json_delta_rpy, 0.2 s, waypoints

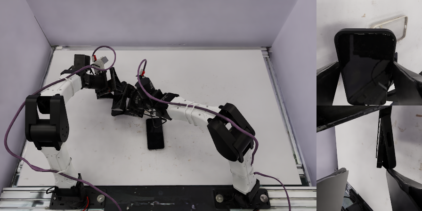R 321 154 120, 38 73 -57, 7 -63 -77, 57. L 422 180 90, 36 -64 -68, -8 -75 66, 76. Camera -153 1 944, 51 0 -86, 0 -100 -1

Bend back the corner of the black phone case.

{"right": {"position": {"x": 0.1, "y": 0.5, "z": 1.4}, "rotation": {"roll": -0.1, "pitch": -0.4, "yaw": -0.2}}, "left": {"position": {"x": 1.3, "y": -2.0, "z": 2.4}, "rotation": {"roll": -1.1, "pitch": 0.0, "yaw": -0.1}, "grip": 0.41}}
